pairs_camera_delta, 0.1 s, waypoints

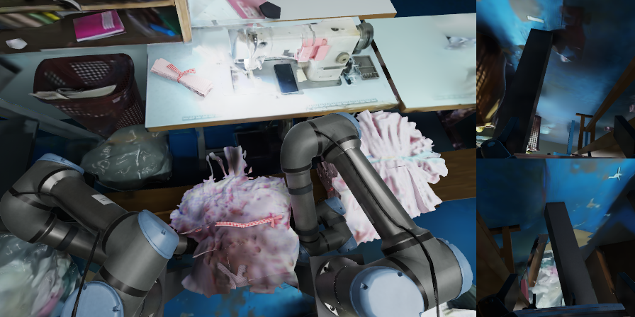R 151 338 1018, -74 52 43, 24 80 -56, 88. L -87 382 1009, 74 30 60, -11 -83 54, 87. Camera 792, 3 -38 -92

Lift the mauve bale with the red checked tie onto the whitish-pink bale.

R: position x=+0 y=+0 z=+0 rotation rx=+0.2 ry=-0.3 rz=+0.1 | L: position x=-3 y=+2 z=+4 rotation rx=+0.0 ry=+0.8 rz=-0.2 grip=+1
